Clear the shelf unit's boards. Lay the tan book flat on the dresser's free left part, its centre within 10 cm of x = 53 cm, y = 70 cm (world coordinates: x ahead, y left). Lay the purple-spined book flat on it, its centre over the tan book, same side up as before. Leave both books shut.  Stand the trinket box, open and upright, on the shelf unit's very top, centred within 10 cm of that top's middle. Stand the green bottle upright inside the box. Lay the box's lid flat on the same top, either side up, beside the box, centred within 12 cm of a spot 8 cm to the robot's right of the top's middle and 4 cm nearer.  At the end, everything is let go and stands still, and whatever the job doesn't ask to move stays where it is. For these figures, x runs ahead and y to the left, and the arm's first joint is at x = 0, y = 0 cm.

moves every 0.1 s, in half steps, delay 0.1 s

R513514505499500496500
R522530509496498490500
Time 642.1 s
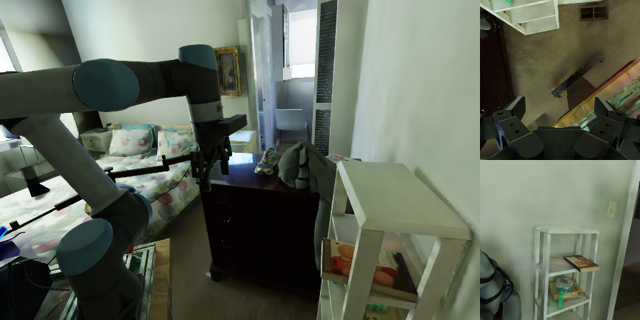C522 R480560373501600499458499409085

R552570519492496477500
R577606531487496466500
R600636540483494456500
R614658546481494449500
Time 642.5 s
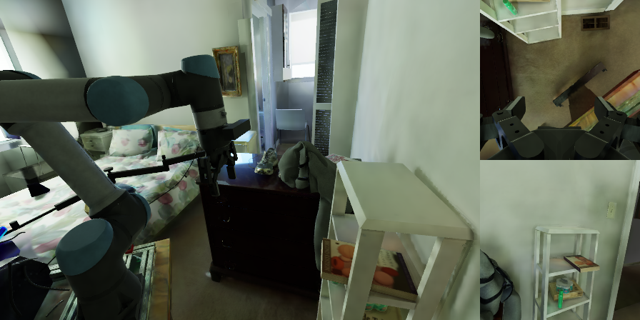C522 R486567375509600496459500409085

R621668551480492444500
R623674554480492444500
R623676554480492442500
R623678554480492442500
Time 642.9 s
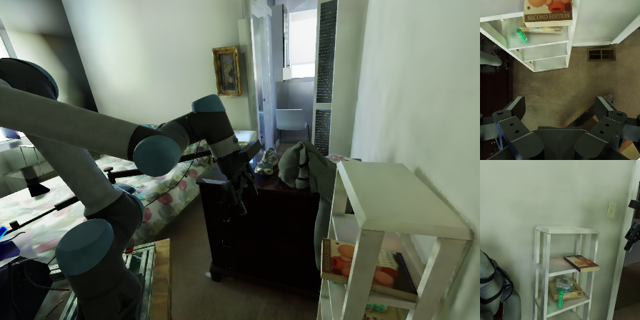C522 R501586380531594489462502408085

R622678555480492442500
R622678555479492440500
R623682554479492440500
R625684555477492439500
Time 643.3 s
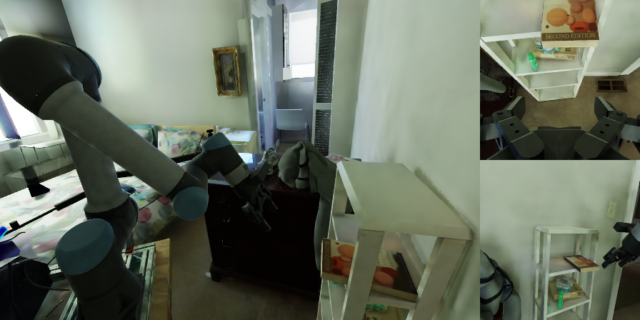C522 R519608387556581482466503406085

R625688555477492439500
R626690556477492439500
R625690555477492439500
R621686553479492440500
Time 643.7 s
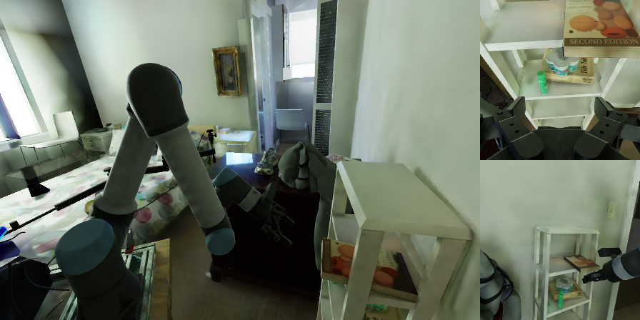C522 R534626393573565478469502405085

R606670548480494444500
R595654542483494450500
R571620531485496461500
R553592524489496471500
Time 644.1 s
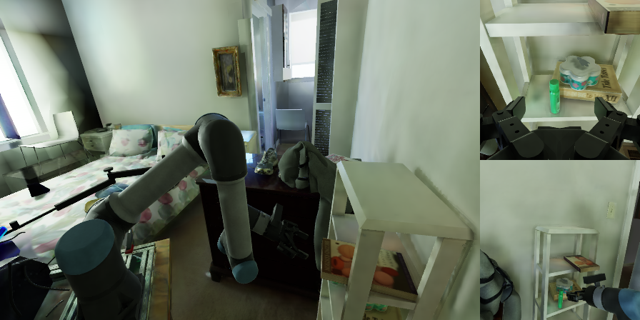C522 R548646399586544476473501404085

R531560515492498483500
R517538509496498490500
R507522504
R501512501
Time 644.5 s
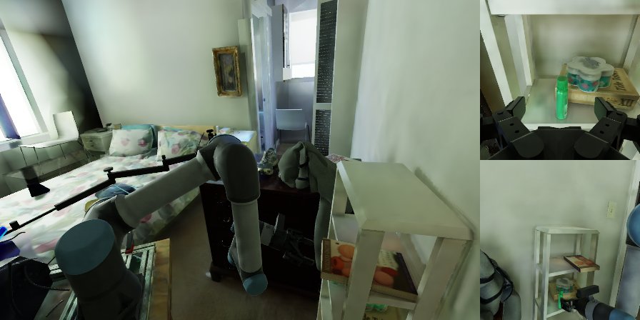C522 R554655402591535476474500403085

R500508500
R499504501
R499504501
hold
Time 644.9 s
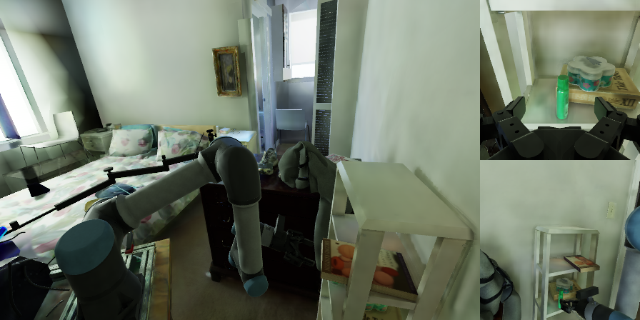C522 R554656402591534476474500403085

hold
hold
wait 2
R516512493500500500468
R531526487500500500468
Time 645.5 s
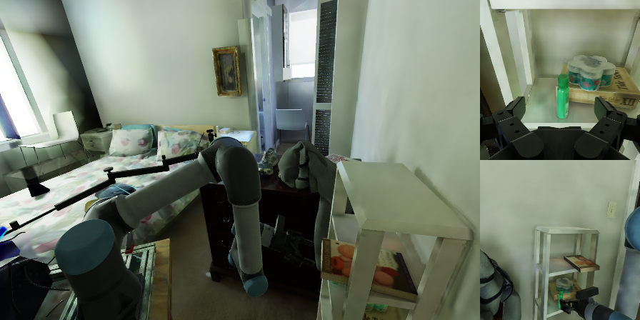C522 R554656402591534476474500403085

R557544476500498500468
R580560468
R591562465500498500483
R597558465
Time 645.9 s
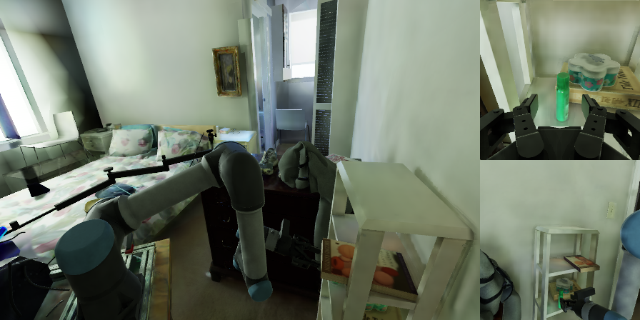C522 R559660400591534476475500403054

R587548469
R576536475
R554524481
R536514488
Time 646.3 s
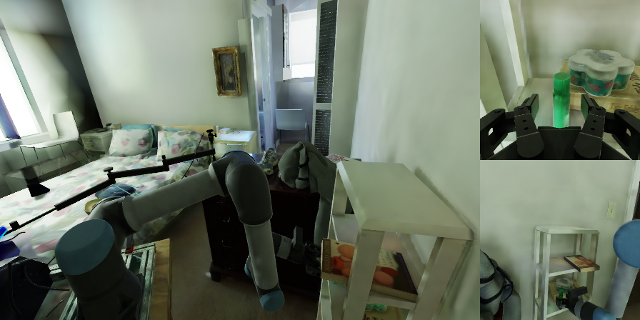C522 R570666396591534477475500403053

R520508492500500500460
R510506496500500500460
R504502496500500500460
R503502497
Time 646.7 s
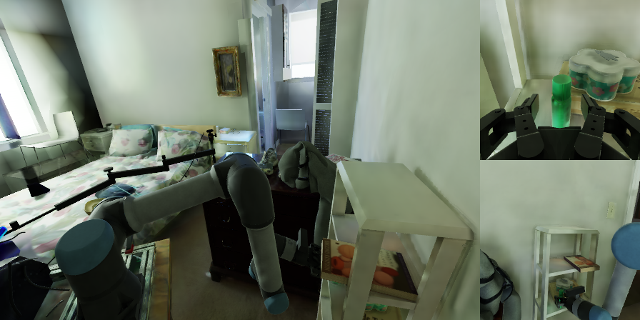C522 R573668396591534477476500403038

R502500496500500500462
R500500497500500500476
R500500497500500500476
R500500500500500500476
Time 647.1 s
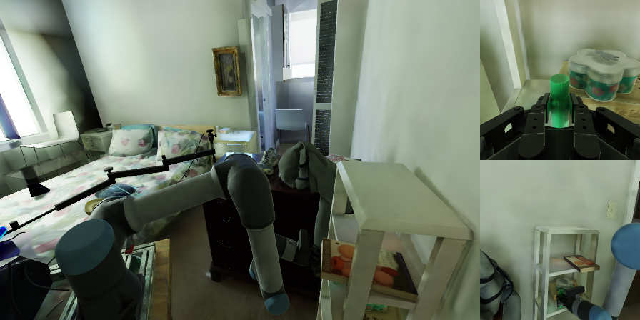C522 R573668395591534477476500403024

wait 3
R496484501
R493466501
R453446512
R415430524
R402398530
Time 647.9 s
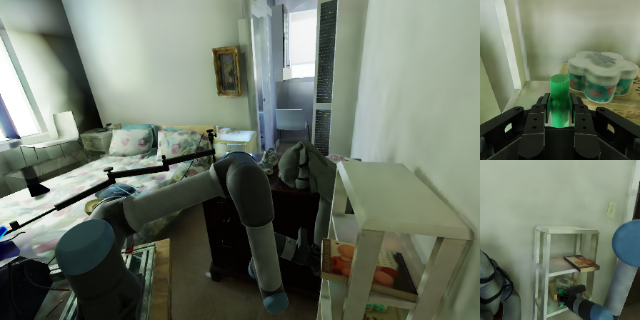C522 R570664396591535477476500403024

R402370533
R429332530
R456304526
R477284522
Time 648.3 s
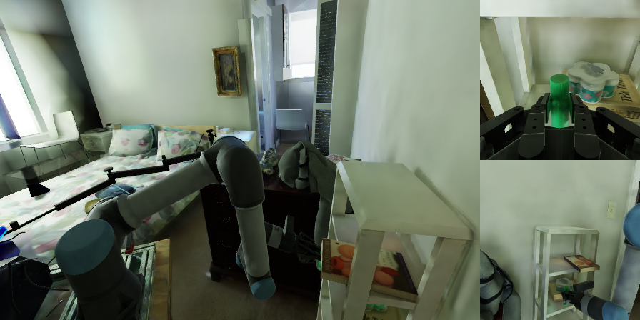C522 R560652399591535477476500403024

R490274521
R497268520
R498266518
R500264520
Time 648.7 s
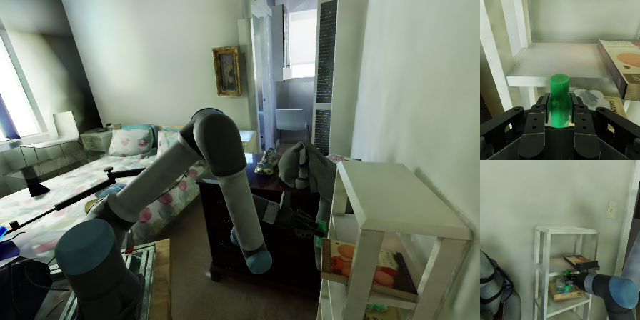C522 R559622402591535477476500403024

R500264517
R500264517
R500264517
R498264518
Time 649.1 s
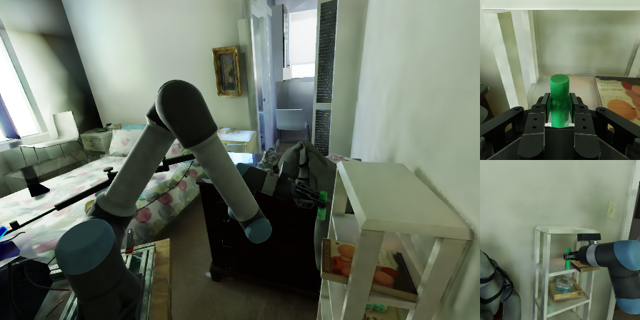C522 R560598404591535477476500403024

R498264518
R507274519
R515284519
R536318518
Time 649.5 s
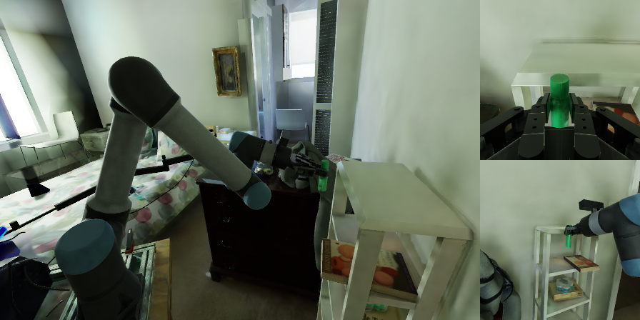C522 R560571406591535477476500403024

R558346517
R587392516
R613428517
R627462514
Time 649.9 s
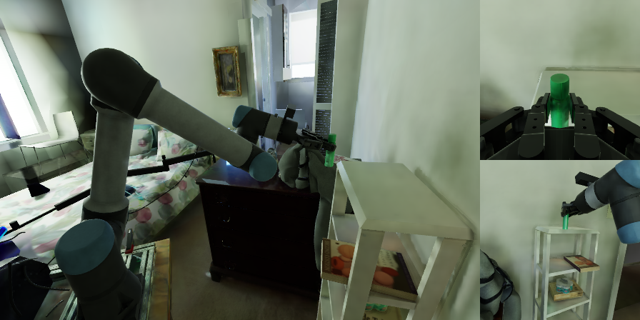C522 R567553408591535477476500403024

R635486514
R607510511
R576526507
R545536504
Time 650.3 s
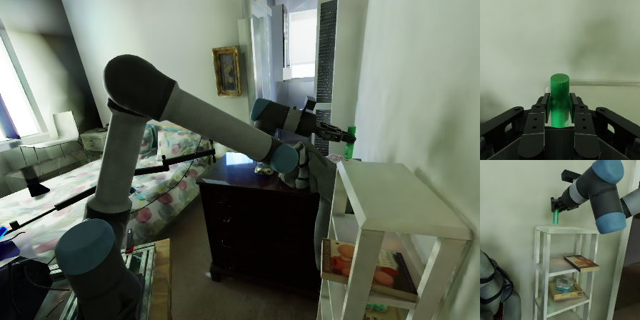C522 R581551410591534477475500403024

R524538502
R513528502
R506518500
R503508500
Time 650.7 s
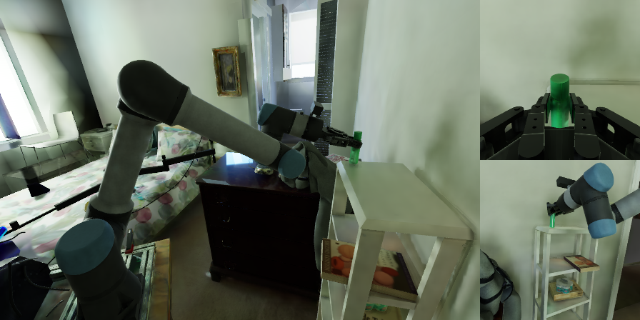C522 R585555410591535477475500403024

hold
hold
hold
hold
R500500500500500500529
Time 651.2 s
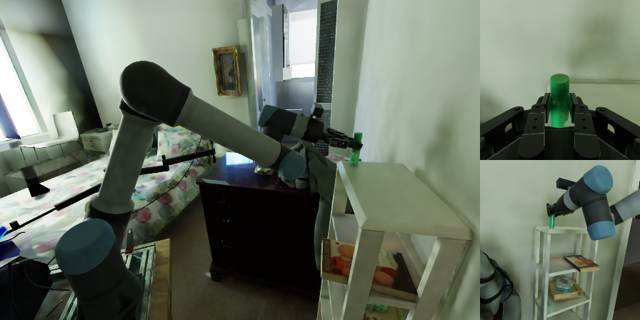C522 R586556410591534477476500403024

R500500500500500500529
R500500500500500500529
R500500500500500500529
R500500500500500500522
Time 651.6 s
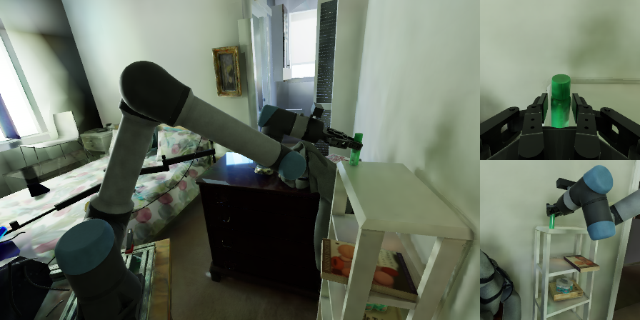C522 R586556410591534477476500403039

R500500500500500500506
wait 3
R484494504
R466486508
R432486510500500500512
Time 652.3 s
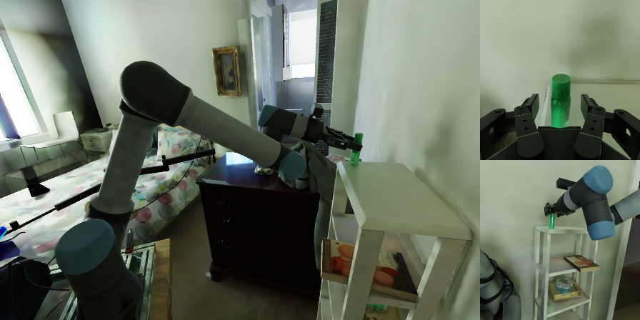C522 R585556410591534477476500403053

R404484512500500500512
R387526489500500500512
R380566468500502500512
R395616457
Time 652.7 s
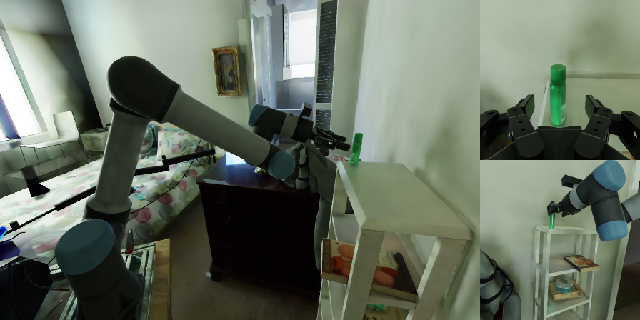C522 R574557410591535477476500403065

R412652454500506500500
R432680460500508500500
R448698466500510500500
R458710471500512500500
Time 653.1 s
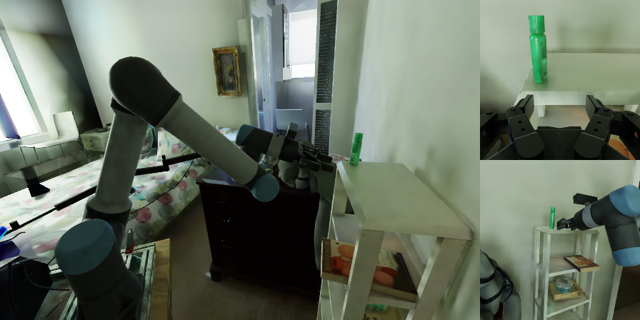C522 R564576405590535475474500404065

R465716475500512500500
R467720477500512500500
R468722478500512500500
R468722478500512500500
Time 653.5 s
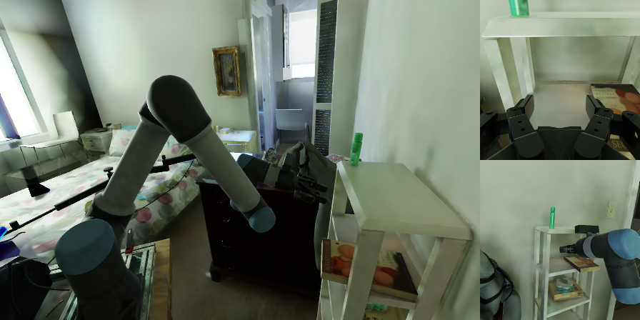C522 R561598402589535471469500405065

R469722480500512500500
R471720478500512500500
R472718477500510500500
R481704463500510500500
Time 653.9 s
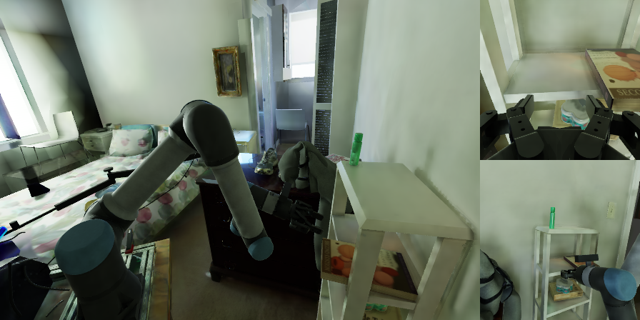C522 R558625400588535467465500406065

R491690450501508499500
R504664432
R515642417
R519608424
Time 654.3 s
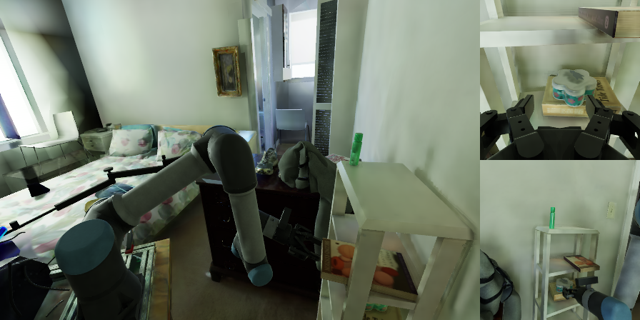C522 R557650393587535464461500408065

R517580434
R512550455
R508528473
R505514485
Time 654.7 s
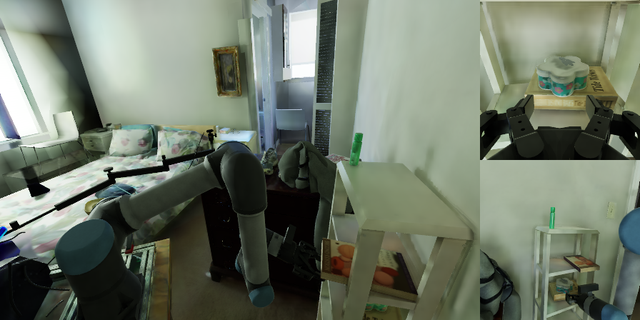C522 R558659386586535463461500408065

R503506494
hold
hold
hold
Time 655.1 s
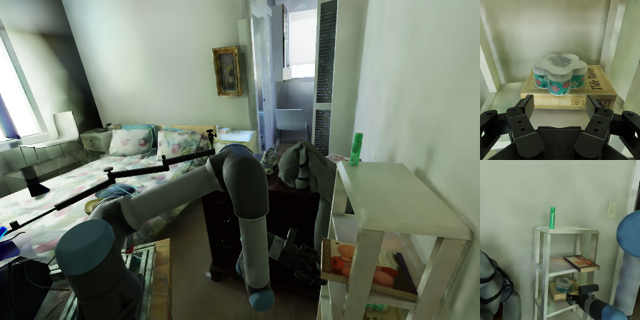C522 R559661385586534463461500408065

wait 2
R511506497496500493500
R524514491492500486500
R546526481488500473500
R563538470484500463500
R571542465482500461500
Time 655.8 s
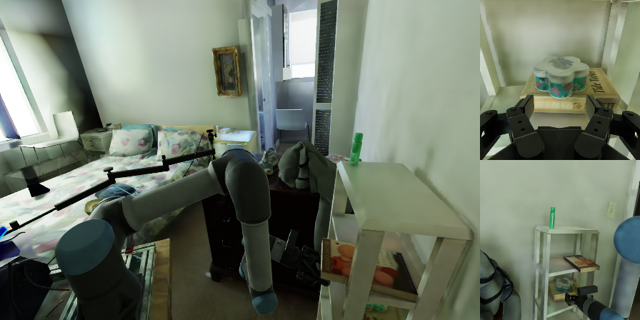C522 R562662384588529463461500408065

R576542463484500463500
R573534463488500473500
R570526466492500480500
R560518470495500489500
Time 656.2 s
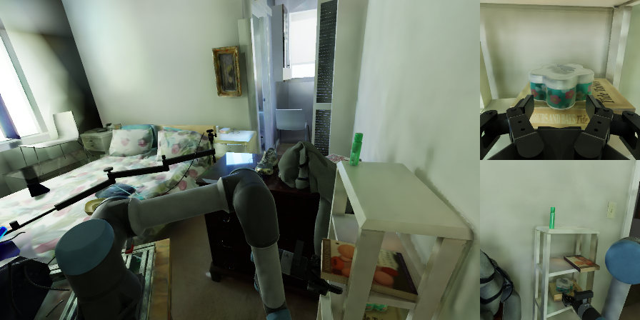C522 R571666380591513462461500408065

R553512474497500494500
R537508481
R524506488
R513504493
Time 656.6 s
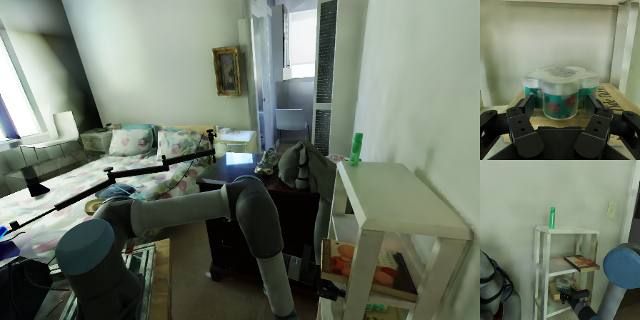C522 R578668377592509462461500408065

R506504494
R503502497500500500460
R500502497500500500460
R500502497500500500460
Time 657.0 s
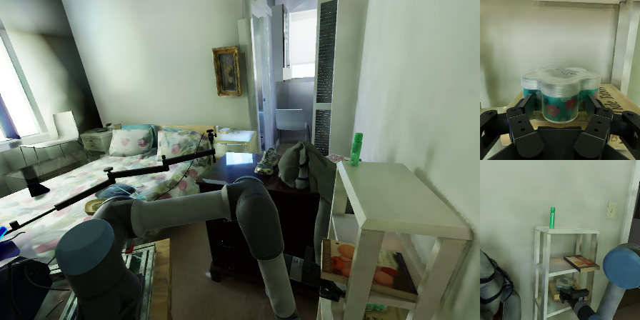C522 R579668377592509462461500408065

hold
R500502500500500500460
R500502500500500500460
R500502500500500500460
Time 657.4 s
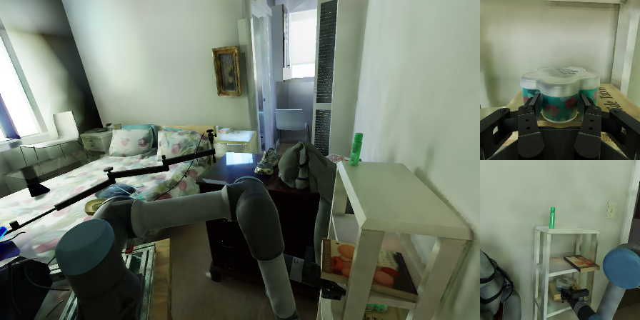C522 R579668376592509462461500408046

R500502500500500500460
R496484501
R491468503
R450460526500496500490
R411456549500492500490
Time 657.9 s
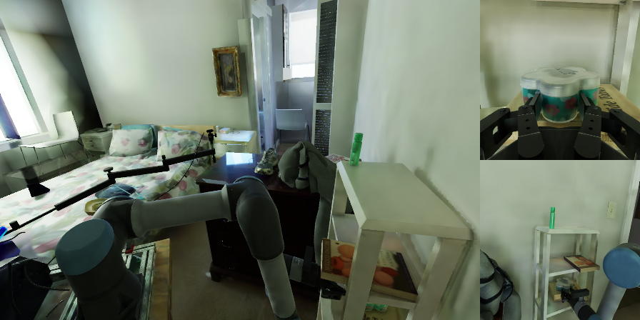C522 R578667377592509462461500408046

R370458575500490500490
R340462593500486500490
R320466604500486500490
R311468609501484499490
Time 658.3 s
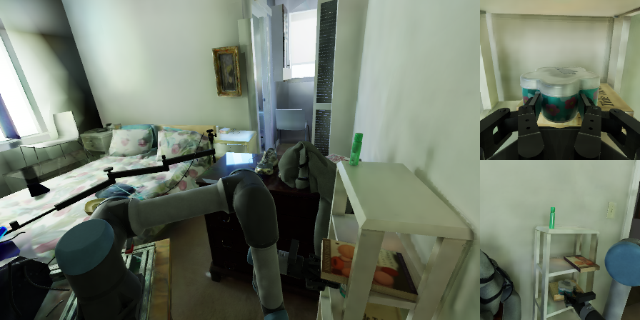C522 R565664384593509465465499406046

R314460606501484499490
R324450602500484497490
R351422585500488497490
R378396570500490497490
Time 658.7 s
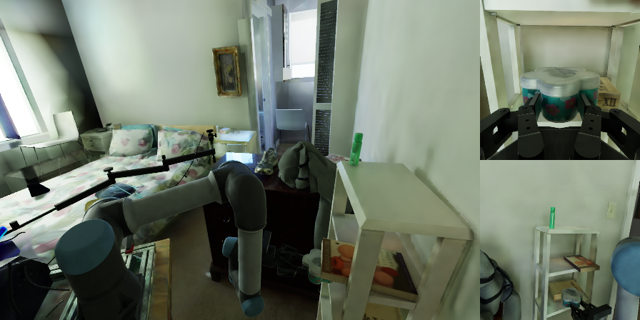C522 R543660397595510472471499404046

R420358546501492499490
R451328527
R480302511
R499286501
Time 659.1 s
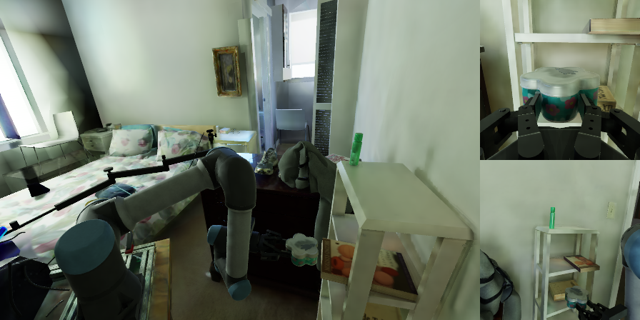C522 R532646403596509475475499403046

R507276496
R511270492
R514268489
R516268488
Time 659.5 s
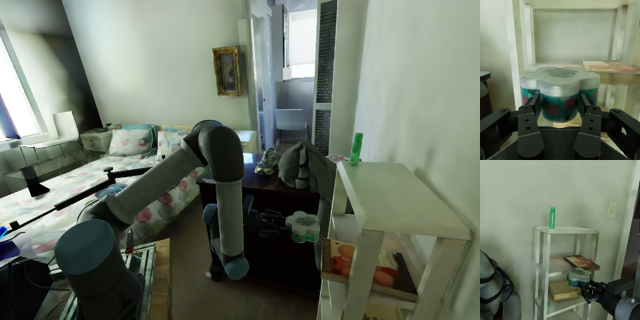C522 R533620403597509476476500403046

R516268488
R516268488
R517274486
R522280485
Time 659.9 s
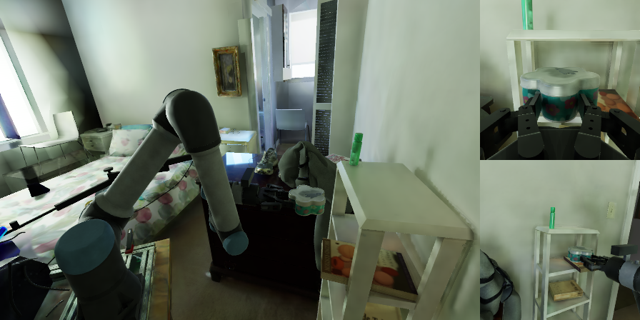C522 R535593402597509476476500403046

R537306481
R551332476
R576376469
R598410464
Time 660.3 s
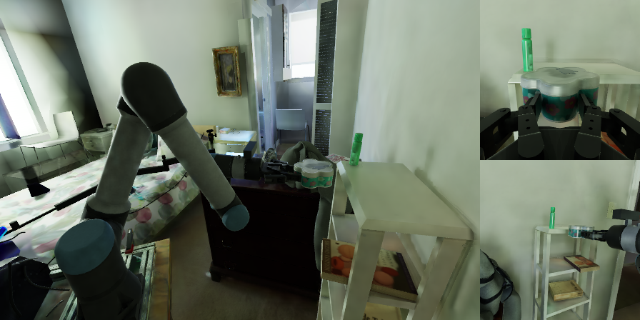C522 R540570400597509476476500403045

R618444459
R634468455
R644482451
R650494451
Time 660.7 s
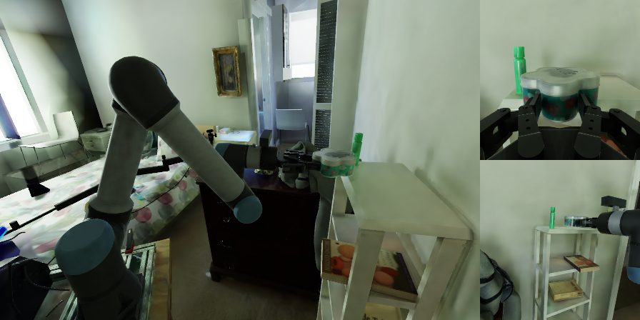C522 R553562395597509476476500403045

R645502452
R640506455
R605518465
R573530475
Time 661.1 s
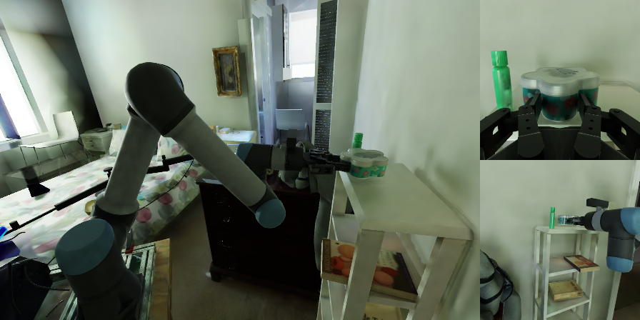C522 R573562389597509476476500403045

R543536484
R523540492
R510530496
R504518499
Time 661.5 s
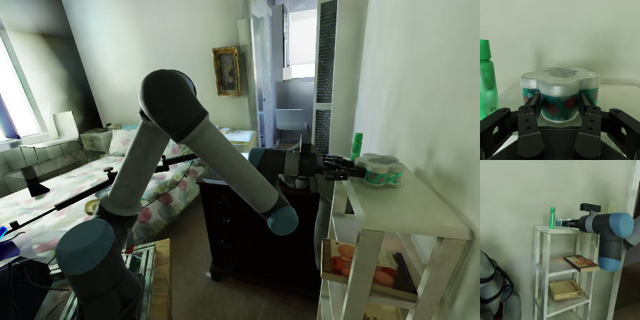C522 R578566387597509476476500403045

R500508500
hold
hold
hold
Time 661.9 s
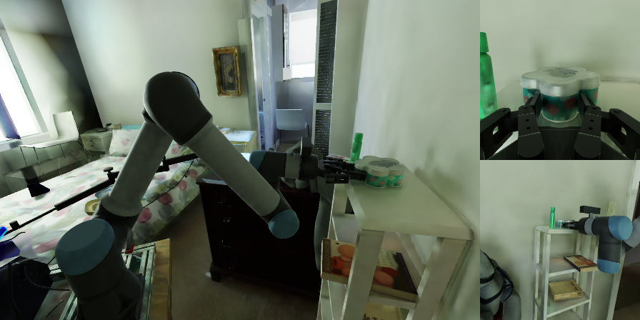C522 R578568387597509476476500403045

hold
R500502500500500500519
R500502500500500500519
R500502500500500500519
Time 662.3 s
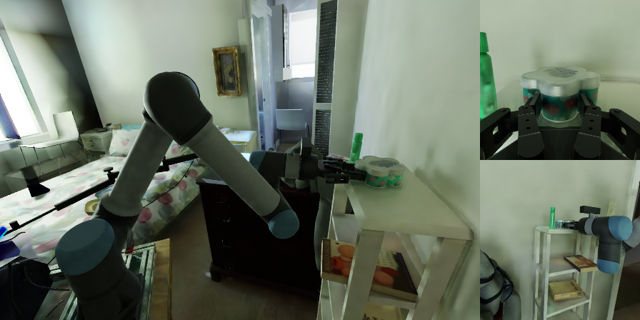C522 R578568387597509476476500403045

R500500500500500500519
R500500500500500500515
hold
hold
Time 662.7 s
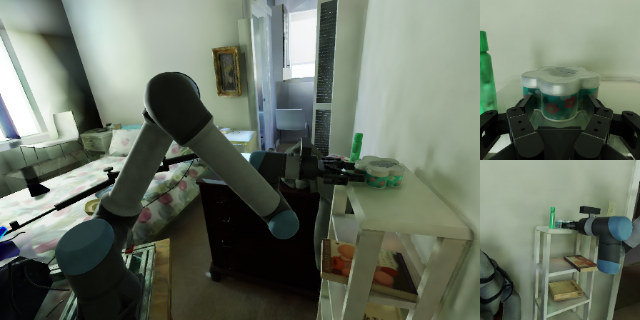C522 R578568387597509476476500403065

R490490504
R481480507
R481460507500504500500
R483442505
R496446501
R509456497
